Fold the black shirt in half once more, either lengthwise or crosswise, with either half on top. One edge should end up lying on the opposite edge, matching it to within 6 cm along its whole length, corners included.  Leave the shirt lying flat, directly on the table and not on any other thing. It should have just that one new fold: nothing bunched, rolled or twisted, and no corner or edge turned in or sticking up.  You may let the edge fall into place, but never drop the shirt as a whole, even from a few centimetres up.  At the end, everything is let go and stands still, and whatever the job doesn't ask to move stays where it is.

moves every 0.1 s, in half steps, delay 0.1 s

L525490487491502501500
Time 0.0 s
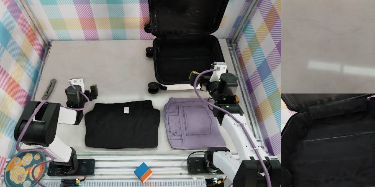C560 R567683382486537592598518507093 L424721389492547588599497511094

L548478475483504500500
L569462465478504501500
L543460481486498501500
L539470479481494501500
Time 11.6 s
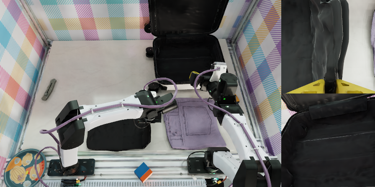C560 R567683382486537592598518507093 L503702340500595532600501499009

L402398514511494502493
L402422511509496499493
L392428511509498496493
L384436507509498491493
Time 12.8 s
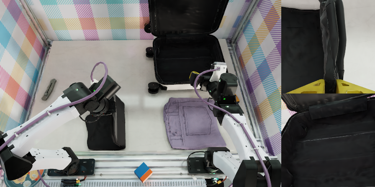C560 R567683382486537592598518507093 L462689341512594533598484508009

L464502509513512466493
L477506512516516464493
L476520515517516463493
L459534512517512458493
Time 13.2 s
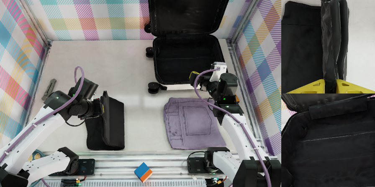C560 R567683382486537592598518507093 L452695341524592532595471512009

L462534512521514458493
L473532517524518455493
L488520518527522463493
L491520521529522465493
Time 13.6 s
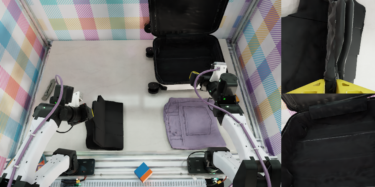C560 R567683382486537592598518507093 L441706340537587532588456519009

L486522522531522465493
L478530521529518465493
L477532519527516468493
L484528519526518478493
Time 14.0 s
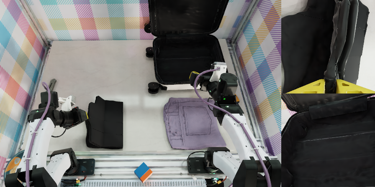C560 R567683382486537592598518507093 L435713341551579534579442518009

L486522518527516486493
L496506518527514493535
L503498515525512494535
L508492511522510496524
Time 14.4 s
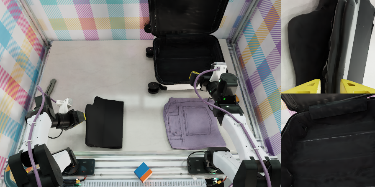C560 R567683382486537592598518507093 L433716342556576535577437513042

L507492507518508497500
L505494506515506497500
L505494506515506497500
L486470498515504497508
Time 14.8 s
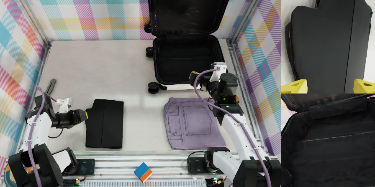C560 R567683382486537592598518507093 L433716342556575535577437510042

L465444489515504497508
L461420486515504497527
L474404484512510496523
L496398478508514494533
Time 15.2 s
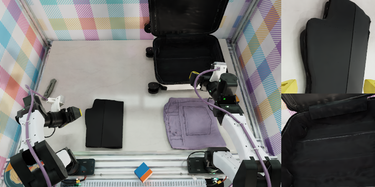C560 R567683382486537592598518507093 L424708343553575541579439510071

L504392475506512491522
L511422477505510489512
L518454480502508489500
L523480481501506487500
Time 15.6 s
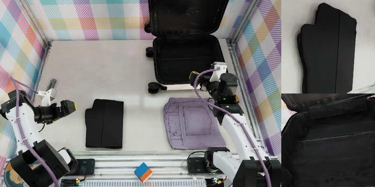C560 R567683382486537592598518507093 L422696341554574539579439507093

L519484489503504490500
L514482495507504493500
L512484499508502494500
L512482499508502494500
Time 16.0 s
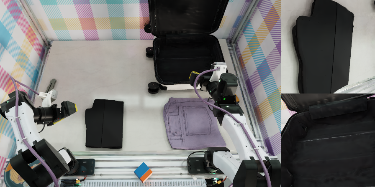C560 R567683382486537592598518507093 L423696340556574537578438508093

L510482500509502496500
L510482500509502496500
L510482500509502496500
L510482500509502496500
L510482500509502496500
L510484500509502496500
L506486501508502497500
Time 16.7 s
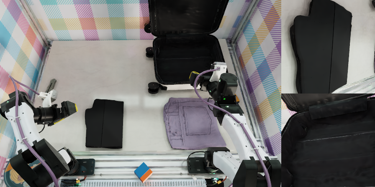C560 R567683382486537592598518507093 L424696340557573537577436507093

L503490500506500498500
L500492500
L500494500
L500494500
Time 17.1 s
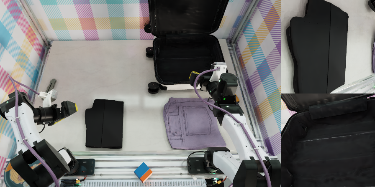C560 R567683382486537592598518507093 L425695340558572538576435506093

L500496500
L500496500
L500496500
L500496500
L500496500
L500496500
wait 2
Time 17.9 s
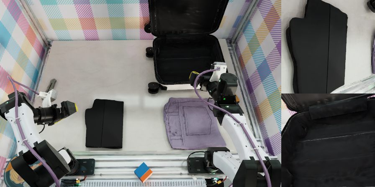C560 R567683382486537592598518507093 L425694340558571539576435505093

hold
hold
hold
hold
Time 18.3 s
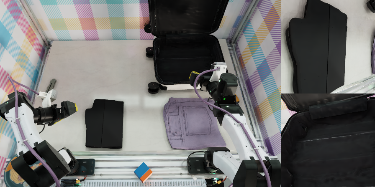C560 R567683382486537592598518507093 L425694340558571539576435505093

hold
hold
hold
hold
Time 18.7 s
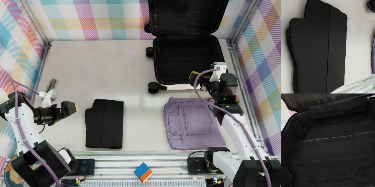C560 R567683382486537592598518507093 L425694340558571539576435505093

hold
hold
hold
hold
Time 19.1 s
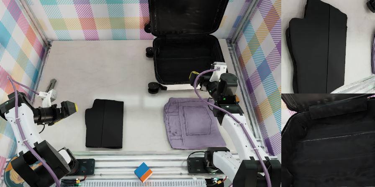C560 R567683382486537592598518507093 L425694340558571539576435505093

done
